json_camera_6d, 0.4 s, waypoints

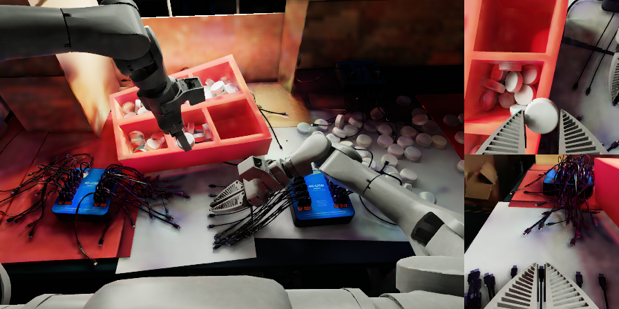R -48 152 883, -80 47 38, -13 -75 65, 8. L -135 -41 860, 12 45 89, 39 80 -46, 48. Camera 801, -2 -65 -76
{"right": {"position": [-0.048, 0.152, 0.883], "rotation": [-0.592, -0.468, -0.656, -0.131, -0.747, 0.651], "gripper": 0.008}, "left": {"position": [-0.135, -0.041, 0.860], "rotation": [0.915, -0.396, 0.081, 0.387, 0.801, -0.457], "gripper": 0.048}}

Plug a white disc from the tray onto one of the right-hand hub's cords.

{"right": {"position": [-0.043, 0.165, 0.870], "rotation": [-0.592, -0.431, -0.681, -0.201, -0.739, 0.643], "gripper": 0.000}, "left": {"position": [-0.132, -0.002, 0.830], "rotation": [0.944, -0.326, 0.052, 0.307, 0.808, -0.503], "gripper": 0.037}}
